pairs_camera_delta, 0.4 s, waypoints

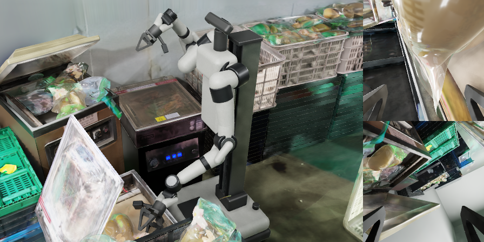R -203 -338 1861, -71 71 5, 11 18 -98, 89. L -151 446 1595, -50 74 -45, 19 60 78, 89. Base. Camera 1916, 0 -83 -56

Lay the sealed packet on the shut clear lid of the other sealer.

R: position x=+0 y=+0 z=+0 | L: position x=-14 y=+7 z=-27 rotation rx=-1.0 ry=-1.2 rz=+0.9 grip=-13
